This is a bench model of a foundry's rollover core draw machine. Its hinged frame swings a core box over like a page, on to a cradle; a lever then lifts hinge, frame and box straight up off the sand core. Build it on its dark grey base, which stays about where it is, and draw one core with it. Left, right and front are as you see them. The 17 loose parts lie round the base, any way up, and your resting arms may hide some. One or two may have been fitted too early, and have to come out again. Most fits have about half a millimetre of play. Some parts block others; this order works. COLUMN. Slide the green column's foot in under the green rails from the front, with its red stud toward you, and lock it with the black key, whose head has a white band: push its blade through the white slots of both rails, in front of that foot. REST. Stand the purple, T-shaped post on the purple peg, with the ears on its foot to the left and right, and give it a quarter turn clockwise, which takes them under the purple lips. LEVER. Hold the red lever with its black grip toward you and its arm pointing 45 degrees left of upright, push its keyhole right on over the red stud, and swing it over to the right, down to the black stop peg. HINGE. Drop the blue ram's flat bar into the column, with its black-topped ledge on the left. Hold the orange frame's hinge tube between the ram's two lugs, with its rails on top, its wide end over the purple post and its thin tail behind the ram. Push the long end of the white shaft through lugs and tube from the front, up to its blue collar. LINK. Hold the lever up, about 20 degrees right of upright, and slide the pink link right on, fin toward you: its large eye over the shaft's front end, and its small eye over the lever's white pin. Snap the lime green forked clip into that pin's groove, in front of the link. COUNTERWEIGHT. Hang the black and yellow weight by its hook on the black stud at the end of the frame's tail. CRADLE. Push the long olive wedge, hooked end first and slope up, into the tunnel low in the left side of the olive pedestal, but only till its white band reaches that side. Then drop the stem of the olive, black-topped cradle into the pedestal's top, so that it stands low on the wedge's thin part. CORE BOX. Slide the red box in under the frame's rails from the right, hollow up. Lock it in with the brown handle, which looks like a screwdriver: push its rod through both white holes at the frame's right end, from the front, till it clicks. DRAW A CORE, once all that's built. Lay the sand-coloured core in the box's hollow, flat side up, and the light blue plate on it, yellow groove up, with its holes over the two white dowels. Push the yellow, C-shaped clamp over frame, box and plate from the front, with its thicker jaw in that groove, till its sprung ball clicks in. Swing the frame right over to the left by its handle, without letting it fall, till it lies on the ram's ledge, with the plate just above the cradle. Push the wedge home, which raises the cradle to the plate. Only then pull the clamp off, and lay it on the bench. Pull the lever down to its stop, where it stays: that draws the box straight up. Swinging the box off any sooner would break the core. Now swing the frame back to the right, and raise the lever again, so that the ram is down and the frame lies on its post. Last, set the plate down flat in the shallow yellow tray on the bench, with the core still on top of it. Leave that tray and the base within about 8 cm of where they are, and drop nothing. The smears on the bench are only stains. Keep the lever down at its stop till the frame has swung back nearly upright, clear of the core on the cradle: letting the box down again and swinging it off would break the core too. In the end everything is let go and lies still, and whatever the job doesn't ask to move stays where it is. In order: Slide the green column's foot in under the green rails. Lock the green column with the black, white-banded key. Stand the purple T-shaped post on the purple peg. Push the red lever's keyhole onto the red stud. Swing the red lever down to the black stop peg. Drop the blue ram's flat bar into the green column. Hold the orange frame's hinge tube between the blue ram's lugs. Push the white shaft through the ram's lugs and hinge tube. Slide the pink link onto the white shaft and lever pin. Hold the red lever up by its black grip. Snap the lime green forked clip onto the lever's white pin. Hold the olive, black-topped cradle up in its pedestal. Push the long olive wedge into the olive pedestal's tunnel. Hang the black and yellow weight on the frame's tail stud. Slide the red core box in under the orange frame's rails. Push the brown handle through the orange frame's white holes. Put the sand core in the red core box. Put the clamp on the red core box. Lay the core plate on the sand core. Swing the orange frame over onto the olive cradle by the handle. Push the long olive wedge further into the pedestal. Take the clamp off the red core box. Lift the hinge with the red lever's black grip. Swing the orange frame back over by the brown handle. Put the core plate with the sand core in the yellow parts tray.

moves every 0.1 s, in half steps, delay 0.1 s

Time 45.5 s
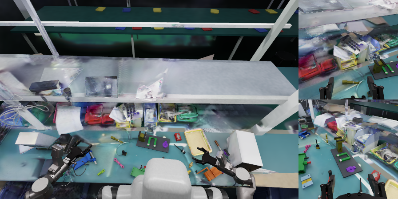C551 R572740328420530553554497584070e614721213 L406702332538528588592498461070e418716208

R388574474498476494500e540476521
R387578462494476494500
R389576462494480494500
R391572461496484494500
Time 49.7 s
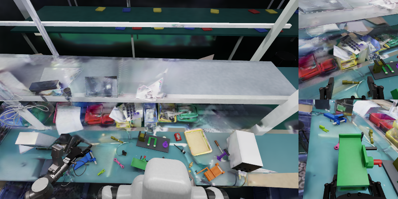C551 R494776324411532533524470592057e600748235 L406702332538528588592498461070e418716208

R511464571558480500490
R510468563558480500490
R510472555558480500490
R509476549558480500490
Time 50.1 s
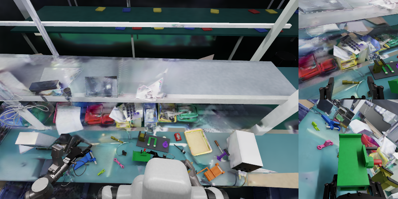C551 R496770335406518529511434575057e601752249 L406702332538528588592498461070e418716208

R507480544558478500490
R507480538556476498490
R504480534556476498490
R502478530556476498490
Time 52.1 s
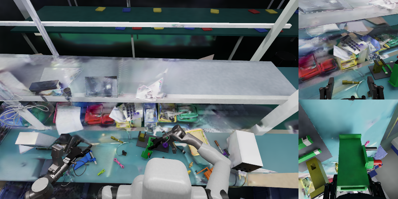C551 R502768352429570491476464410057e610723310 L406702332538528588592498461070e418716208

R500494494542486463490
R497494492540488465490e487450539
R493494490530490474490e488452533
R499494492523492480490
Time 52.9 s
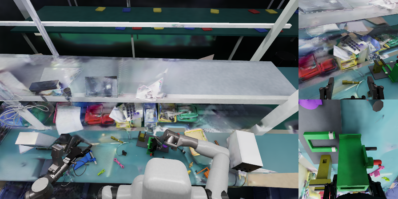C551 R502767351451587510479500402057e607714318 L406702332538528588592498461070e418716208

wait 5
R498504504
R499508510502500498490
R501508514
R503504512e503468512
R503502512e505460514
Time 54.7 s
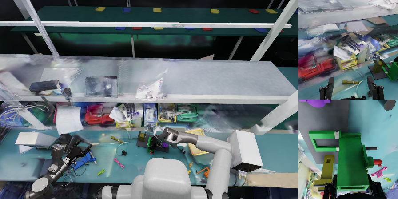C551 R502768355452587509480500402057e607704322 L406702332538528588592498461070e418716208

R505500512
R505500512
R505500512
R505500512
R505500510
R505502510
R505502510
R505500510
R505500510
R505500510
R505500510
R505502510
R505502510
R505500508
R504500504502504500490
R504502502
R504502500502504502490e508486499
R504502500e508476501
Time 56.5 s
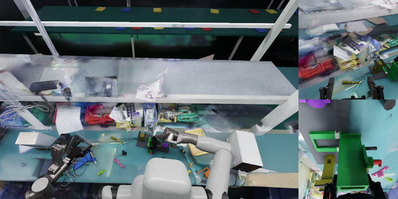C551 R502768356451586512477501403057e608703322 L406702332538528588592498461070e418716208

R506502494500496500490
R501504490
R501504492500500500490
R502502494498500500490
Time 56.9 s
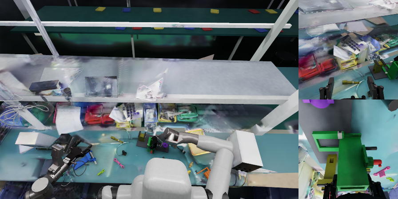C551 R503768357451586513478502402057e608700322 L406702332538528588592498461070e418716208

R504498496494498500490e500474506
R502498498e497470508
R500500502
hold
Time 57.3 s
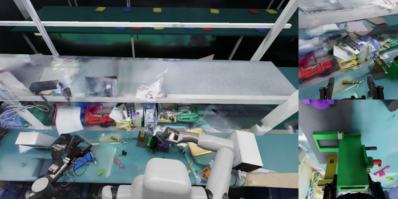C551 R503768357451586511479500402057e608697323 L406702332538528588592498461070e418716208

hold
hold
R498500496
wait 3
R500500506502500500490
R503500512
R503500520
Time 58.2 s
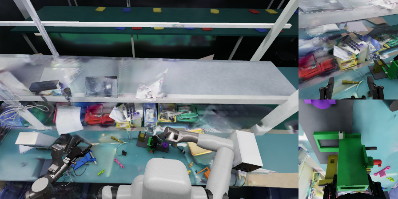C551 R503768358451586511479501402057e608697323 L406702332538528588592498461070e418716208

R504500522
R504500524
R504500522e492478507
R506500524e492476507
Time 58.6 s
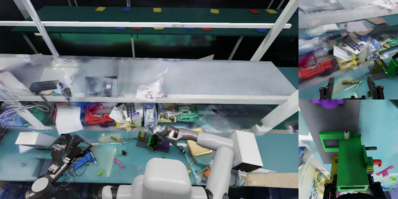C551 R504768362451586511479500402057e607695324 L406702332538528588592498461070e418716208

R508498526
R506498524
R506500524
R506500526502502498490
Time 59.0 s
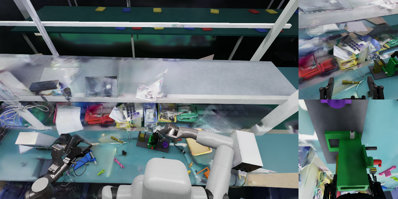C551 R505768366451586511479500402057e606692325 L406702332538528588592498461070e418716208

R506500524
R506498524
R506498526
R506498524
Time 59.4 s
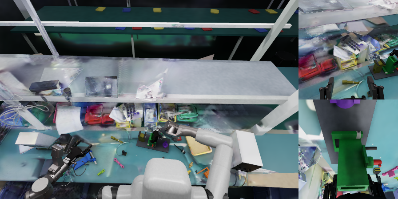C551 R506768370451587511478500402057e605691325 L406702332538528588592498461070e418716208

R506498524
R505498516
R503498510
R500500504
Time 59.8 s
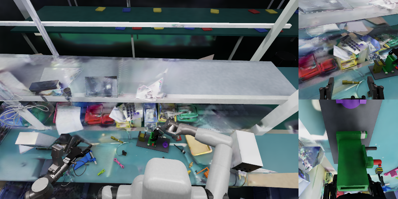C551 R506768372451587511478500402057e604691326 L406702332538528588592498461070e418716208

R498502498500500500490
hold
hold
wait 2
R500500500500500500514
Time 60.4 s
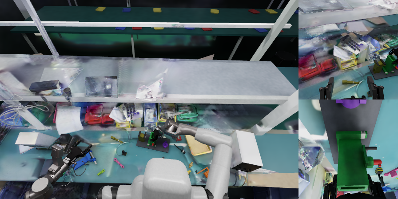C551 R506768372451587511478500402057e604691326 L406702332538528588592498461070e418716208

R500500500500500500510
R500500500500500500509
hold
hold
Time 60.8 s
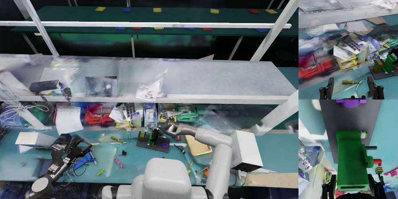C551 R506768372451587511478500402066e605690325 L406702332538528588592498461070e418716208

hold
R510484497
R520468495
R543454491500506498500
R563450484498512496500
R590470472497520492492
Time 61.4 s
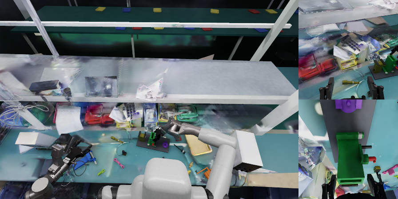C551 R514761369454588511475499403066e611688321 L406702332538528588592498461070e418716208

R610490464495526488492
R619512456493526488487
R617520458495524490491
R615534456493524490488e565492425
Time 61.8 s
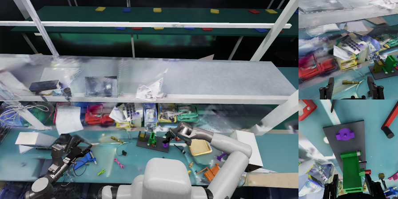C551 R536762362463592517458500409053e625687309 L406702332538528588592498461070e418716208

R615544454493524490492e557492426
R613550458495524488488
R609556456493524490492
R597562457491524491494
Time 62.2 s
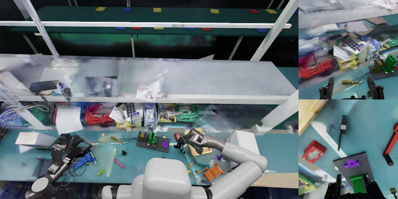C551 R559772354473595518443500418039e635688296 L406702332538528588592498461070e418716208

R592564462493524490500
R564550467494516494500
R544538475496510496500
R519520489498506498500
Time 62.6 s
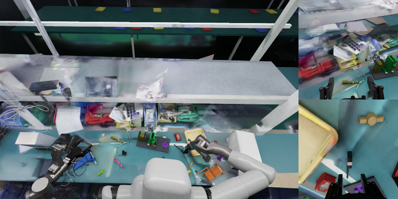C551 R573782349480596519433501426038e639690287 L406702332538528588592498461070e418716208

R508508493
hold
hold
hold
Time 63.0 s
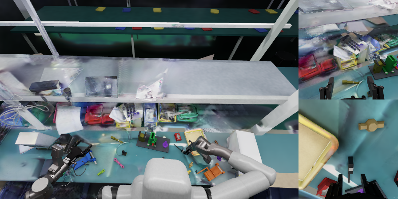C551 R574783348481596518432500426038e639690286 L406702332538528588592498461070e418716208

R498516500
R496530504
R492544503
R490548503
R490546501
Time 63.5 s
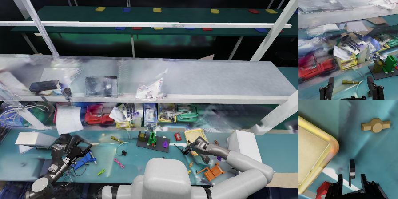C551 R573790350481596519432501427038e638692289 L406702332538528588592498461070e418716208

R490540501
R494522500498500502463
R498508498498500502463
R500502500500500500475
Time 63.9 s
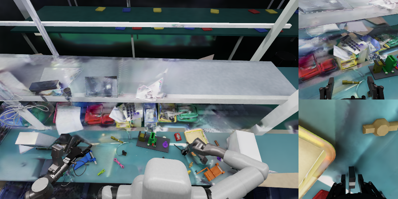C551 R571794350480596518432499427012e637694292 L406702332538528588592498461070e418716208

R500502498500500500489
R500502498500500500489
R500502498500500500489
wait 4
R500482498
R500462498
R476436506500488502490
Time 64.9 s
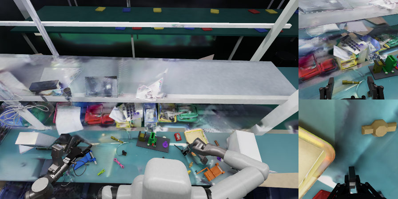C551 R572792349481597517432499427012e636693293 L406702332538528588592498461070e418716208

R453420513502476504490
R413442524506460504490
R384470528506450502490
R383512522504450498490
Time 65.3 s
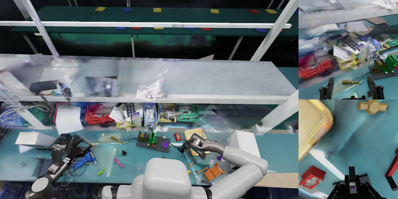C551 R556782352474596512453498412012e632690300 L406702332538528588592498461070e418716208

R399538521502452496490
R430546509500464496490
R456538507500478496490
R482522503500490498490
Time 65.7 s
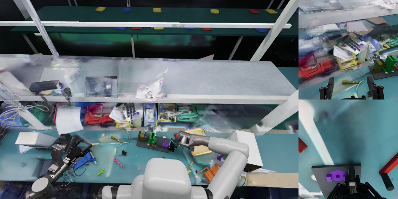C551 R541789354474596506477500403012e620690315 L406702332538528588592498461070e418716208

R494508502
hold
hold
hold
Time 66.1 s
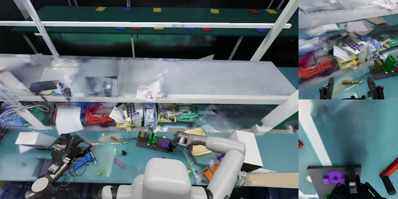C551 R540790354474596506479500402012e618690317 L406702332538528588592498461070e418716208

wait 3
R492504505
R484510505
R482508501
R486502499
R488500501
